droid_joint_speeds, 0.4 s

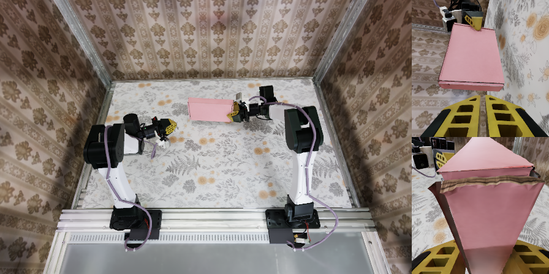R joints 8 127 81 -1 -70 -46, 454 -80 100, 9 96 -26, 100 -9 -1, 29. L joints 3 111 38 56 68 98, 386 171 108, 41 -90 -13, -19 5 -98, 0. Camera -169 0 946, 50 3 -86, 0 -100 -3

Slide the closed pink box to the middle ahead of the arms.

[-0.03, 0.41, 0.78, -0.47, -0.02, -0.10, 0.70, 0.00, 0.00, 0.00, 0.00, 0.00, 0.00, 1.00]
